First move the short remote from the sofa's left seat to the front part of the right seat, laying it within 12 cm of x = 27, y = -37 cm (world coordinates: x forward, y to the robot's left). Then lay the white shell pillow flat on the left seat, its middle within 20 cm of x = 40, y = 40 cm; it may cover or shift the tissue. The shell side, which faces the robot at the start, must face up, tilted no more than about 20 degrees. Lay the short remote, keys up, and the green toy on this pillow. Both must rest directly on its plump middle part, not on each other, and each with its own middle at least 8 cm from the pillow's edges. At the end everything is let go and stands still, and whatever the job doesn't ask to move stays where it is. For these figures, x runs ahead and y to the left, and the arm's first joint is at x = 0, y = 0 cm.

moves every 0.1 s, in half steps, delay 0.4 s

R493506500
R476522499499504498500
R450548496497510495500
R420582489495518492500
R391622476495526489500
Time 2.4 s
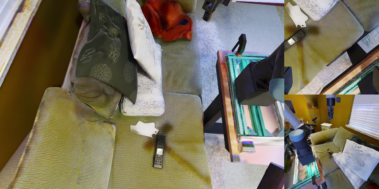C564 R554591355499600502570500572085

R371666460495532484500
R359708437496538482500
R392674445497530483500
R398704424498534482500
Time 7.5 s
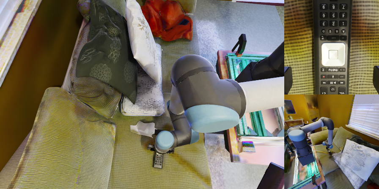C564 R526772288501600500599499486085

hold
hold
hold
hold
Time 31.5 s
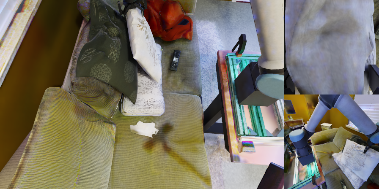C564 R490667440510599504598489517073

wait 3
R505490497
R510478496
R512468497
R517460497
R517452497
R515448498
R513454499
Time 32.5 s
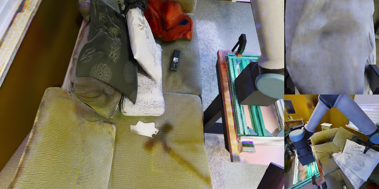C564 R491667440510599503598490517073

R509466499
R504476500
R503484501
R501486502
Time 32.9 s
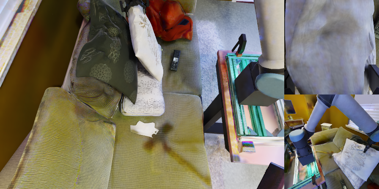C564 R493663440511599503598489517073

R500488500
R500490500
R500492500
hold
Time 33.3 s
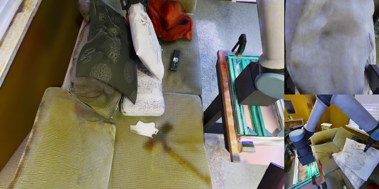C564 R493660440511599503598489517073

hold
hold
hold
hold
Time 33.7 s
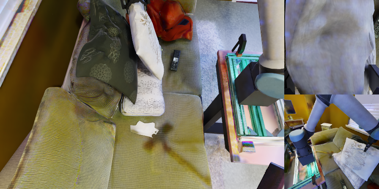C564 R494659440510599503598490517073

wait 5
R509500480496504498490
R532492430486514497490
R571480357474530495490
R617464272459546490490
R604466296464542492490
R638458242455554485490
R605468302467540488490
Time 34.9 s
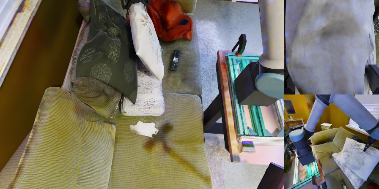C564 R495659437511599501598489515073

R638462253458552479490
R608470310468540482490
R637464266462550477490
R605472321471538480490
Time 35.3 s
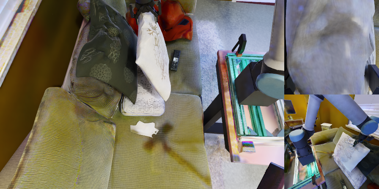C564 R508655412513598483599487499073

R626470294466546476490
R629472295467546473490
R614476320471540476490
R584484367478530480490
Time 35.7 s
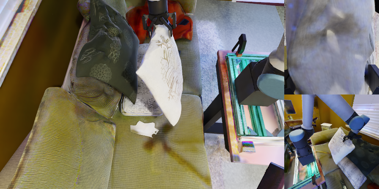C564 R523651386515593466596478483073

R554490417487518487490
R528494454493510493490
R514496477496504498490
R506498487
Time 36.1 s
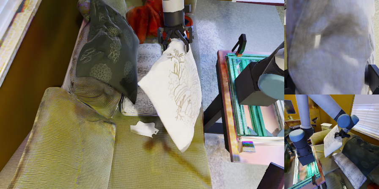C564 R537648363517585451589465470073

R503498493
R501498494
hold
hold
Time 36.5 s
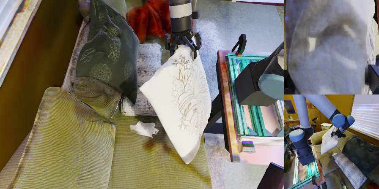C564 R542647356517583446586461466073

hold
hold
hold
R497506502
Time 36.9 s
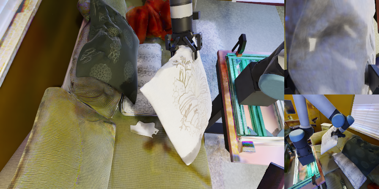C564 R542647355517582446586461466073

R487518501499504498490
R473540498497510495490
R458566493493516493490
R443594488491524489490
R431622480487530487490
R423650470485536483490
R421678460481542481490
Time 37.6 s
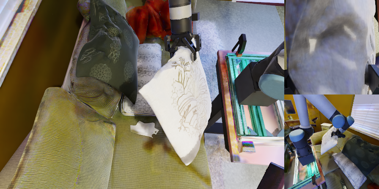C564 R541649355517582445585460466073

R424700446479546478490
R433720431476548473490
R447736415474550469490
R465684430480538475490
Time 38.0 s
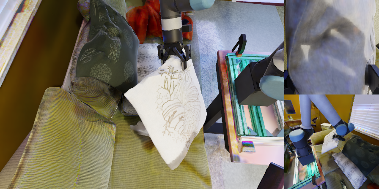C564 R534662352514578439578453458072

R480690418479540473490
R497696405478540472490
R513712386474544466490
R534722370472546463490
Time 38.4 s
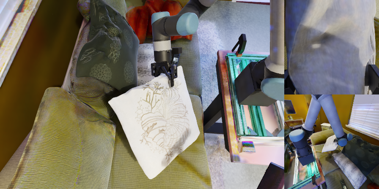C564 R526687345509571430563441449072

R533672394478536469490
R551664388477534467490
R565656384477534467490
R580656375476534465490
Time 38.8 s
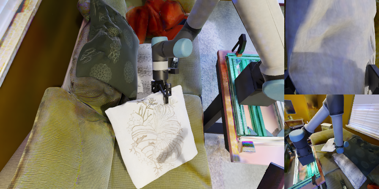C564 R524711334505563422547430446072

R594650371475534464490
R602636373475532464490
R603616382477530467490
R596594397479526471490
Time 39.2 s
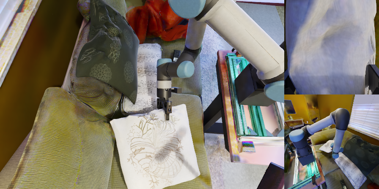C564 R530732320501555416528419448072

R582572416483520477490
R561550439487514482490
R539532461493508488490
R522518479496504493490
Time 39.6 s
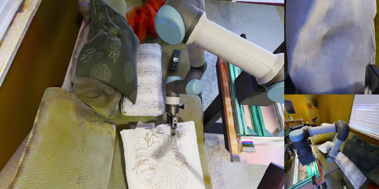C564 R541748305496546411509412454072

R511510488
R506506494
R502504496
hold
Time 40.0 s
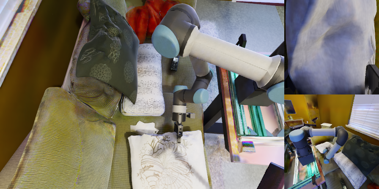C564 R549755297494541409498409459072

hold
hold
hold
hold
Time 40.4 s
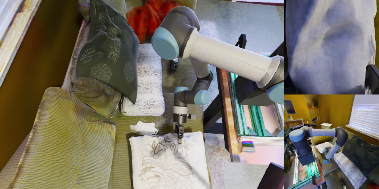C564 R551756296494541409497409459072

R499512503496502500490
R499522506494502501490
R500534507489502502490
R499540510487500501490
R499544510487500501490
R499546510485500502490
R499546510485502502490
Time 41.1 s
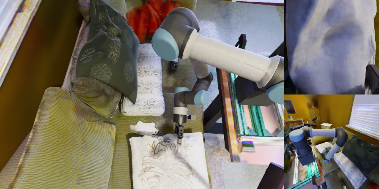C564 R551757296494540408497408460072

R501536509488502500490
R500530507491502501490
R501528506493500500490
R500522504
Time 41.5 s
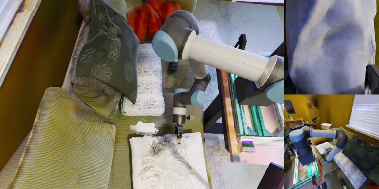C564 R550763297493535406498406466072

R500520504
R499518503
R499516503
R501512502500500500514
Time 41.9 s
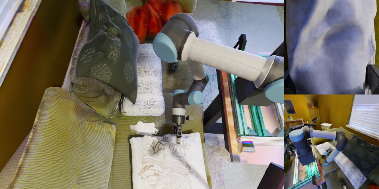C564 R551767297493530405498405470072

R501508502500500500513
R501504502500500500513
R501502502500500500513
R501502502500500500510
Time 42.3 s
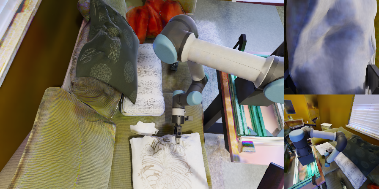C564 R550769297493529405498404471072

hold
hold
hold
hold
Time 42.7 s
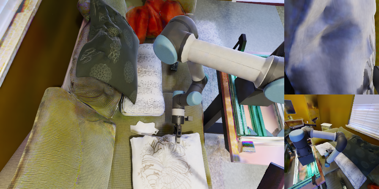C564 R550770297493529405498404471085

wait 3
R500496512
R502492522
R503490531
R501488535
R502486537
R501486535
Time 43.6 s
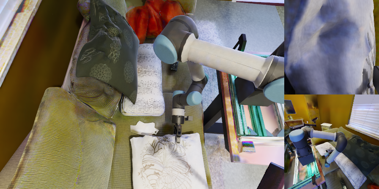C564 R551770298493529405498404471085

R502488529
R500484531
R501478532
R501474535
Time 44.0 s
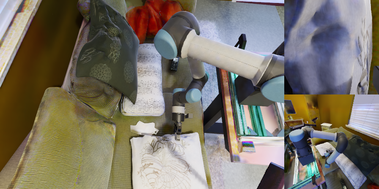C564 R551769302493529405498404471085

R503470538
R501468539
R501474532
R500480523
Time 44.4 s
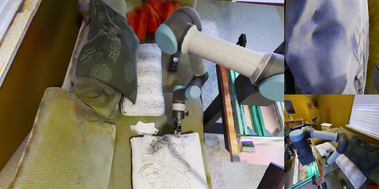C564 R551767305493529405498404471085

R501486513
R500492507
R499494503
R498496501
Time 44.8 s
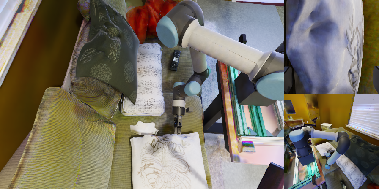C564 R552764310493529405498404471085

hold
hold
hold
hold
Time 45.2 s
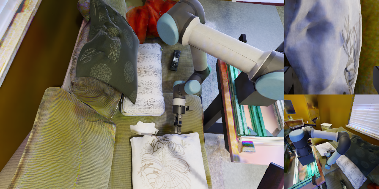C564 R552763311493529405498404471085

hold
R502504503502498503500
R506508520510490513500
R510516546520480528500
R515524578534468543500
R521532617546454559500
R525538654558440567500
R530542691567428574500
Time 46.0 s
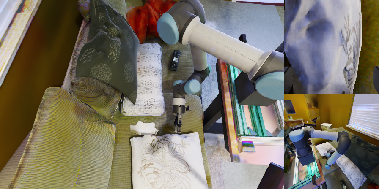C564 R552763312493530405500405470085

R535540726573420572500
R540534753577414567500
R532524702561432549500
R536512713562432539500
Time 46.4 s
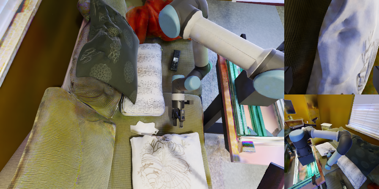C564 R554766324501546411526414456085

R538502716561432530500
R545490727561432526500
R547480723559434520500
R543474697551442513500
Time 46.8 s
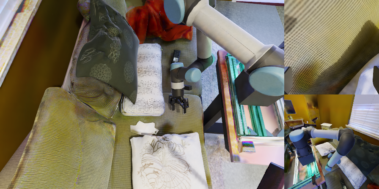C564 R558771350511571431563441449085

R536476652539456506500
R525482600525472503500
R515488559514484500500
R508494532507492500500
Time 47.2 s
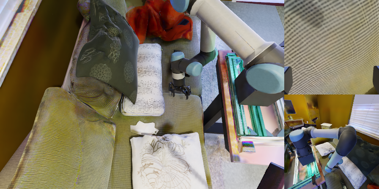C564 R563771375517587454582462458085

R505496516
R504498510
R501500506
R500500504
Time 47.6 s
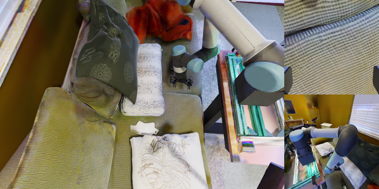C564 R566768390521593469588468466085

hold
hold
hold
R492506529503500505500
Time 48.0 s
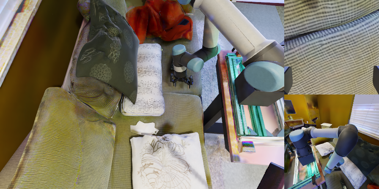C564 R566768391521593470589469466085

R472520602511494514500
R457534706522488528500
R453542810535482537500
R464536770532484532500
R481524703524488523500
R496518729530486521500
R511510748533484519500
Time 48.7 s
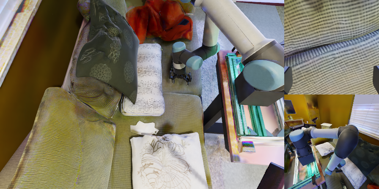C564 R564770402517595474591475467085

R513508709528486515500
R518504684525488513500
R516504620516492507500
R511504571509496504500
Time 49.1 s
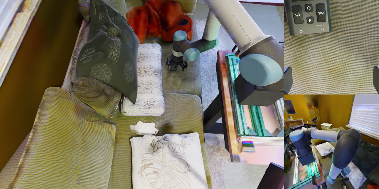C564 R560773433506599487595490471085

R506504536
R504504514
R502504503
R502506499
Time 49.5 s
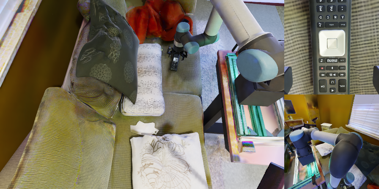C564 R562773456501600499597499475085

R501506497
R501504497
hold
hold
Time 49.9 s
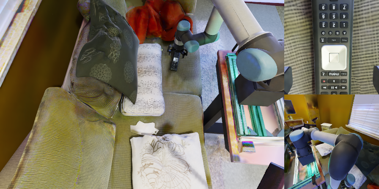C564 R562773460500600500597500475085

hold
hold
R499510503500500500489
R500522504500500500489
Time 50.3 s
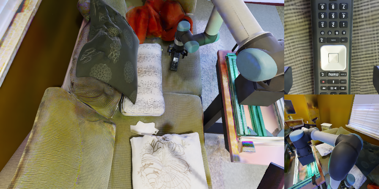C564 R562774459500600500597500475085

R503534508500500500489
R504542510
R504546510498498501500
R504548510
R504546510
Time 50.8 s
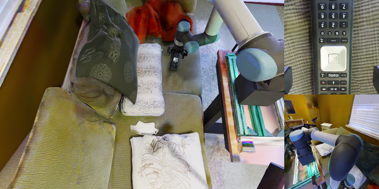C564 R562775460500600500597500475080

R503536508
R500528504
R501522502
R500518500
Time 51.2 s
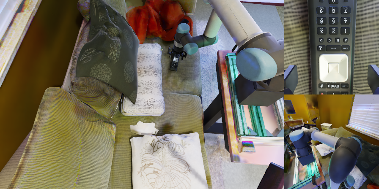C564 R563780461500600500597500476074

R500516500
R500512500500500500460
R500508500500500500460
R500506500500500500460
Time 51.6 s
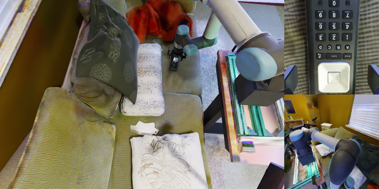C564 R563784462500600500597500476074

hold
R500502500500500500460
R500500500500500500460
R500500500500500500460
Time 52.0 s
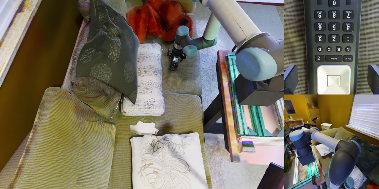C564 R563785462500600500597500476067

R500500500500500500460
hold
hold
hold
